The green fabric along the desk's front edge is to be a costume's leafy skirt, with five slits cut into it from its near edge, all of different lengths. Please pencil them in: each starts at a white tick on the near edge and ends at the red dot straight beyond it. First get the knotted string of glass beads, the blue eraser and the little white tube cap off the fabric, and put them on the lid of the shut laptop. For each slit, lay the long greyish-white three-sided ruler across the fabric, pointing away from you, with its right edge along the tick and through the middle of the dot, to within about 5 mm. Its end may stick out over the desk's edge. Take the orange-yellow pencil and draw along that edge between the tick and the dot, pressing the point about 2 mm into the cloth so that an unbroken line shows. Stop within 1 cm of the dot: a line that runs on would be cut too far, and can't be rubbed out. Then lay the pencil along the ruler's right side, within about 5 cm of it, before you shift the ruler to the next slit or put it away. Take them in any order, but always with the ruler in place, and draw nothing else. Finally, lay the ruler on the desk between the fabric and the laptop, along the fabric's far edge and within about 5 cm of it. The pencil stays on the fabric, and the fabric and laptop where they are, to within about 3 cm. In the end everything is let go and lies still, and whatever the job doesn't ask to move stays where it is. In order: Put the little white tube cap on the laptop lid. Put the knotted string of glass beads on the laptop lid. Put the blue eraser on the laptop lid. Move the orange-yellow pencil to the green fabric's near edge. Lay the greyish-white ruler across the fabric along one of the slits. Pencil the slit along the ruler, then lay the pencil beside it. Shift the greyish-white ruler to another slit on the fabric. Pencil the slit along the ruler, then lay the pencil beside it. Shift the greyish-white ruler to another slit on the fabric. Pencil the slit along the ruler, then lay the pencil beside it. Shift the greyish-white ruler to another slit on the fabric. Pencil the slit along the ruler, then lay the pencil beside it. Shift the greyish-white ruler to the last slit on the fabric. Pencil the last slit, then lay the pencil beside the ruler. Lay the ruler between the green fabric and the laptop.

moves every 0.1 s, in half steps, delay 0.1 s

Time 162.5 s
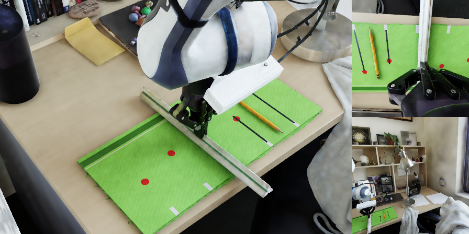C546 R506669404499600499425498434004e537521329

R502504507
R503502505
hold
hold
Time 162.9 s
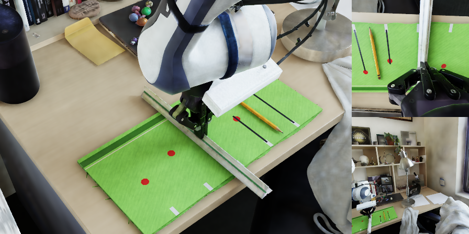C546 R507670405500600500424500435004e536522329

hold
hold
R498500501499500502521
R498500501499500502521
R498500501499500502518
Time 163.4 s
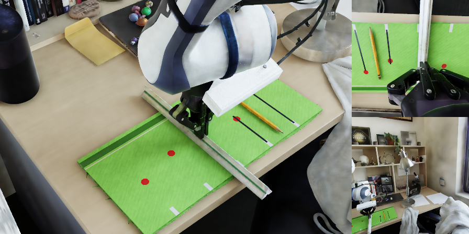C546 R507670405500600500424500435011e536522329

R498500499499500502508
R509476505490500493500
R521452508480500484500
R546452523473498478500
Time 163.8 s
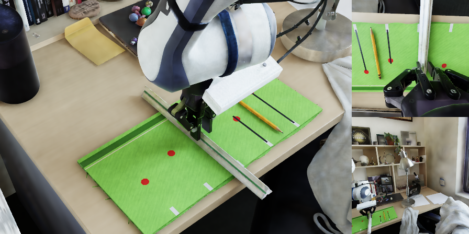C546 R507669405501600498424500435024e536522329

R567460535473498476500
R580476541475498477500
R585494544473498478500
R585504546473496478500
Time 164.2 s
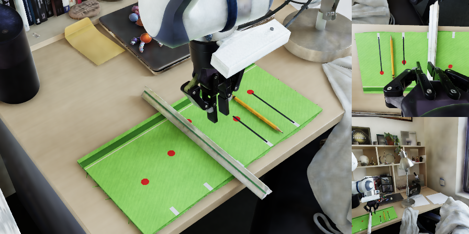C546 R516662410512598486423500436024e537523331

R584508548472496480500
R560510537479496486500
R549520532479496486500
R543526526480494488500
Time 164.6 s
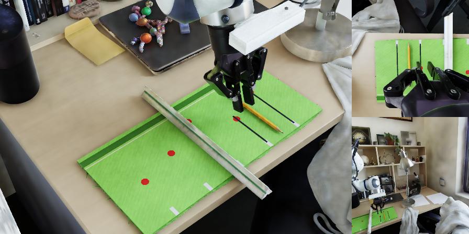C546 R528663416522595476423501437024e536530338

R541528524480494488500
R538528521480494488500
R531520517484496491500
R518520511489496495500
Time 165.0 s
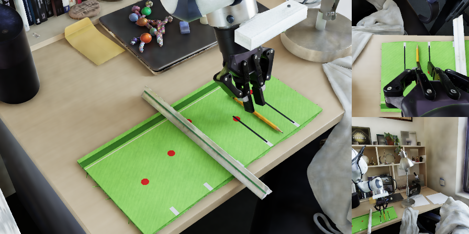C546 R533667419527591469423501436024e536536343

R510518507490496497500
R506516500492494498500
R507516498492494498500
R505516497492494498500
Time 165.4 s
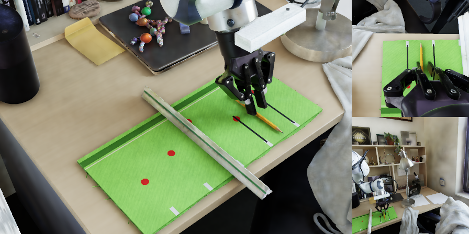C546 R534670420529590467423501436024e535541346

R505516497492496498500
R505512497494496498500
R505506497494496498500
R505500495494496498500
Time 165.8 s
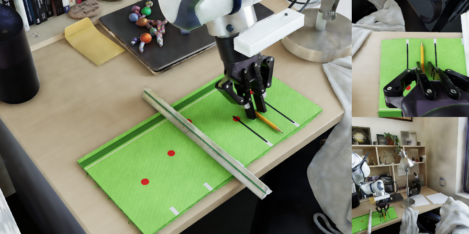C546 R534673420529589466423501436024e535543348

R505496495494496498500
R505496495496496499500
R505498495496496499500
R504498495496496499500
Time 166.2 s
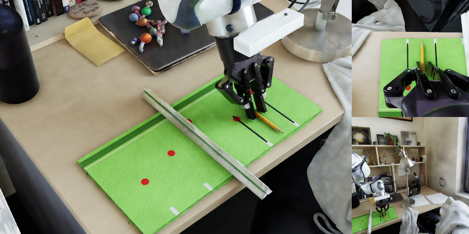C546 R535673420530589466423501436024e535543348

R503498497
hold
hold
hold
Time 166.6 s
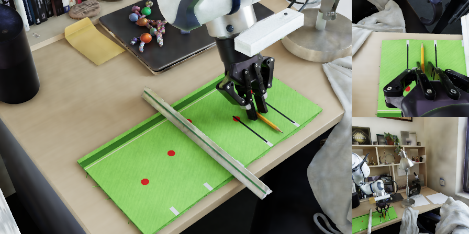C546 R535673420530589465424500435024e534543348

hold
hold
R500500500500500500476
R500502500500500500476
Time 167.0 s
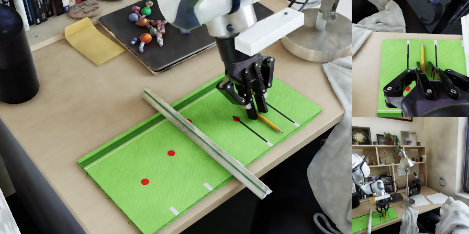C546 R535673420530589465424500435020e534543348

R500500500500500500480
R500500500500500500490
R500500500500500500494
R500500500500500500494
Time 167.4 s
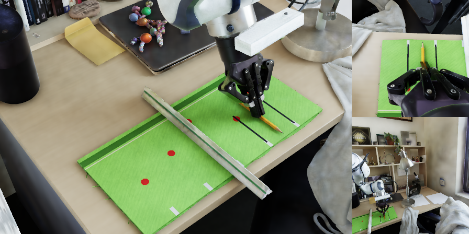C546 R535673420530589465424500435006e535542347

R499470498508500508494
R497440495515500514494
R485432473527500524494
R474432443535502532494
R463444411537502537494
R456456388539504540494
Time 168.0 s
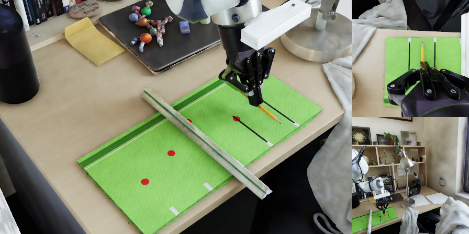C546 R533667421523594476425502434006e537534342

R453462379539504540494
R453466377541504540494
R472470401529502529494
R477470411528502525494
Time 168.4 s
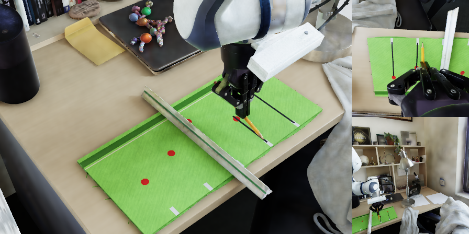C546 R525664410505600494425500434006e541521328

R478472423527504522494
R477476433525504522494
R483488450519504516494
R488494468514502510494
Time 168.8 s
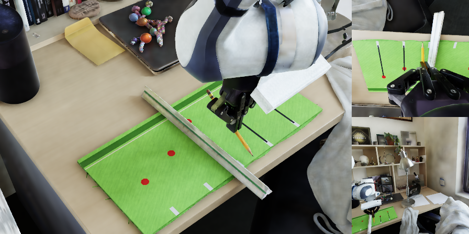C546 R520663400493600506425499434006e543515320

R490500483510502507494
R494498490509504505494
R495500496507504504494
R494502500505504504494
